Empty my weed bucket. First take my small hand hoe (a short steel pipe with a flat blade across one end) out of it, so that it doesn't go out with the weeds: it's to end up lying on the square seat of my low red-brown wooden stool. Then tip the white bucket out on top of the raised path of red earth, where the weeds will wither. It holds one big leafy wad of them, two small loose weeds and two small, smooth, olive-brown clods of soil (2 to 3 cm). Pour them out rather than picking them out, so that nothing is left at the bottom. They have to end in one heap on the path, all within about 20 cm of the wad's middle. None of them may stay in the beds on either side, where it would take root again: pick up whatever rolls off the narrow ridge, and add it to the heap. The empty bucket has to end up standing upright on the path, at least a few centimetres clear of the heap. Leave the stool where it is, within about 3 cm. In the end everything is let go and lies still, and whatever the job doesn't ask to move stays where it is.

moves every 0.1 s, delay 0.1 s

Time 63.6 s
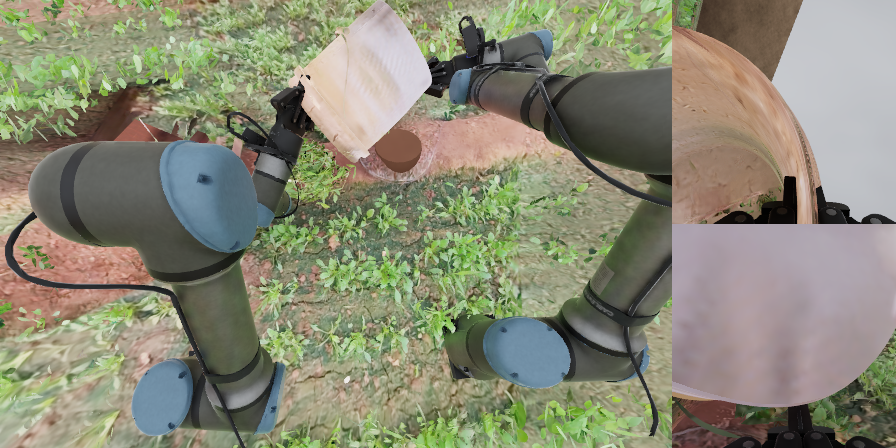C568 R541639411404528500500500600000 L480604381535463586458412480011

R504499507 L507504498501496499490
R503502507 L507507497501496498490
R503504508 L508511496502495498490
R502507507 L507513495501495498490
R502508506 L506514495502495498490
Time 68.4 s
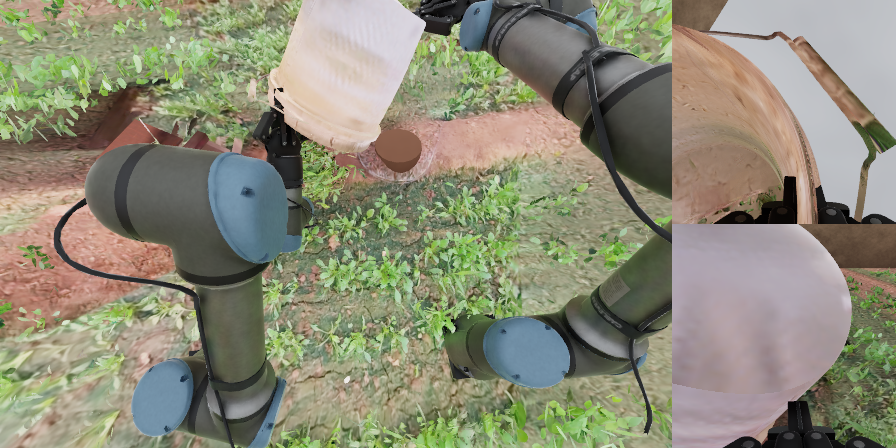C568 R530597408404527500500500600000 L468595363504436577436439453010

R500508500 L501483502495500507490
R500509500 L501484502495501507490
R499507500 L501489502496501504490
R499506500 L502489502496500504490
R499506500 L502488502496500505490
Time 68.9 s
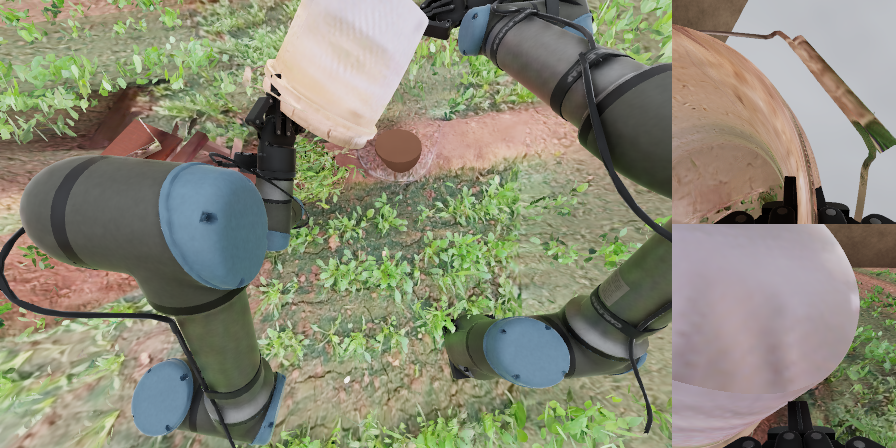C568 R530599408404527500500500600000 L469588364510443581441430458010

R499508499 L503484502495500507490
R499508499 L503485503495501506490
R500507500 L502487502496500505490
R500507500 L502487503496501505490
R500508500 L503486504496501506490
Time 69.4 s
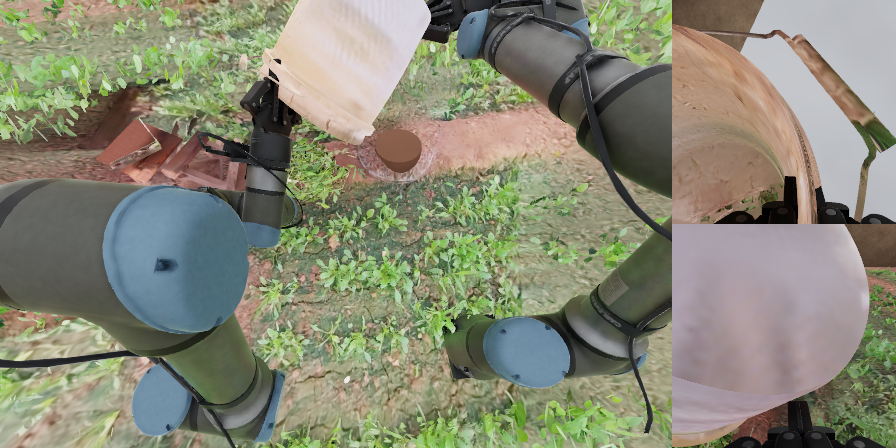C568 R530601408404527500500500600000 L470582365515450585448423464010

R500508500 L504484505495501506490
R500508500 L504485504495500506490
R500507500 L503487503496500505490
R499507500 L504488504496501506490
R499507500 L504487506496501506490
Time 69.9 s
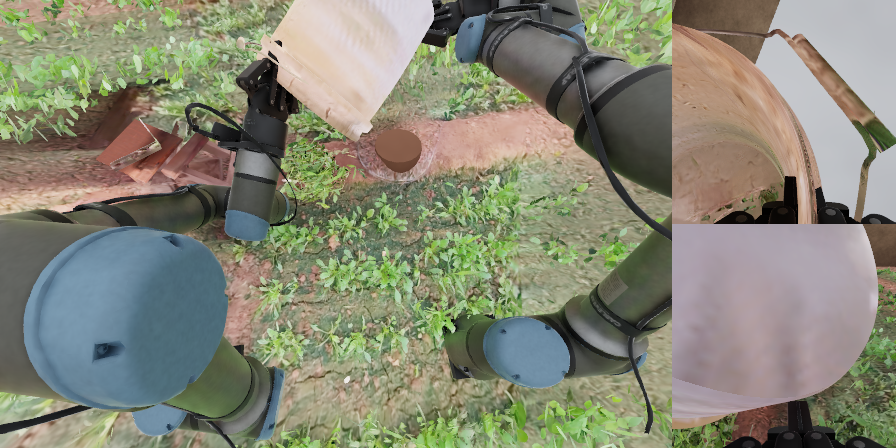C568 R530603408404527500500500600000 L471576366520458588455416470010

R500508500 L505485506495501506490
R500508500 L505485506495500506490
R500507500 L505487505496500505490
R500506500 L505487506496501506490
R500507500 L506487507496501505490
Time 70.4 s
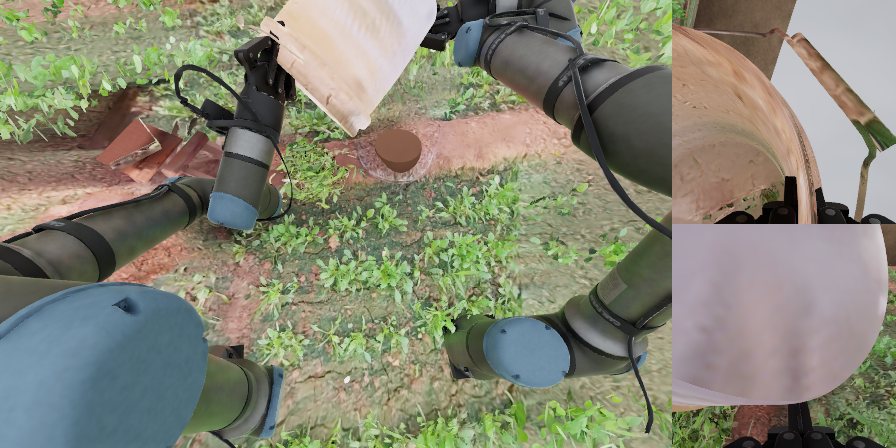C568 R530605408404527500500500600000 L473570369524466591462410476010

R500507500 L507486507496501506490
R500508500 L507487507496501506490
R500507500 L506487507496501506490
R500507500 L506487508496501506490
R500507500 L507487508496501506490
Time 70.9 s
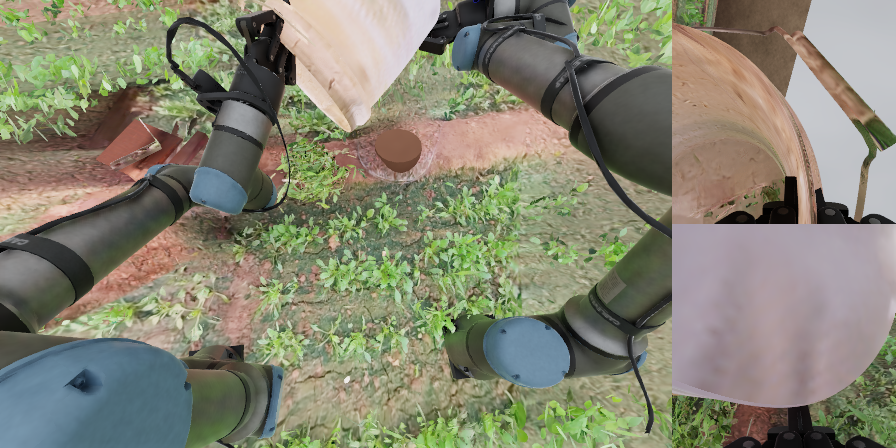C568 R530607408404527500500500600000 L476564372529475593471406484009

R500508500 L508487508496501506490
R500508500 L508487508496501506490
R500507500 L508488507496501505490
R500507500 L508488508496501505490
R500507500 L509489508497501505490
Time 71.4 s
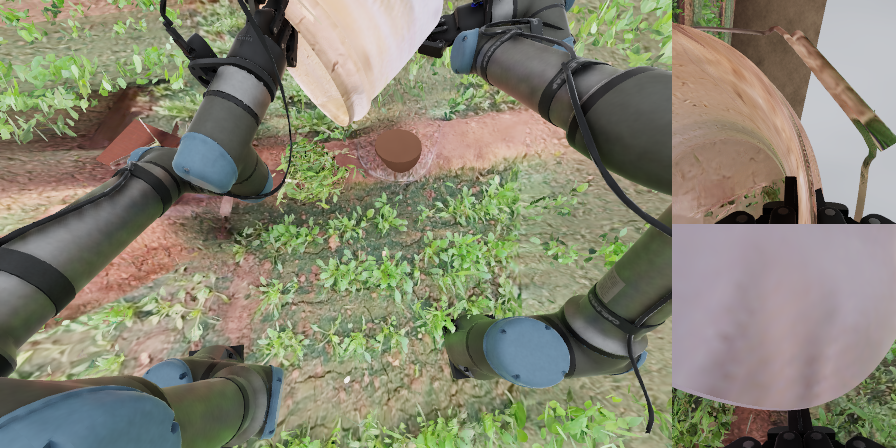C568 R530609408404527500500500600000 L480559376532485594480402491009

R500508500 L510489509497502506490
R500507500 L510489508496502506490
R500507500 L510489509496502506490
R500505500 L506492505498501504490
R500506500 L507493506498501504490
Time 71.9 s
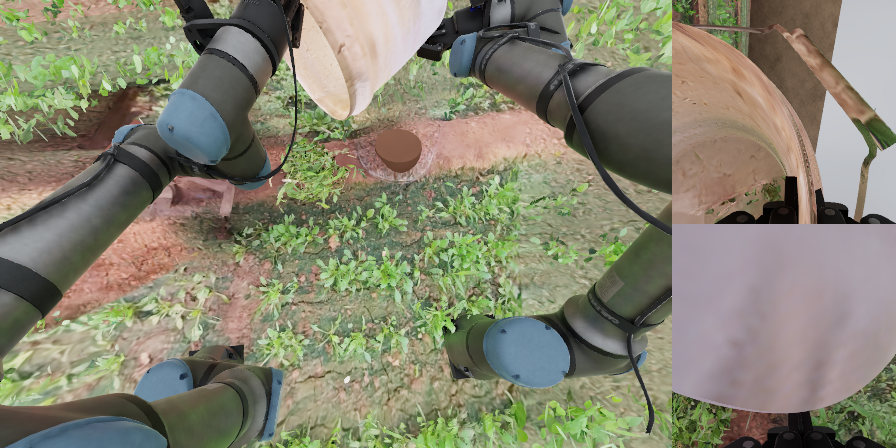C568 R530611408404527500500500600001 L484555380535493593489401497009

R500507500 L508493507497501504490
R500507500 L511490509496501506491
R500507500 L511491509496501506490
R500506500 L511491509497501506490
R500506500 L511493510497502505490
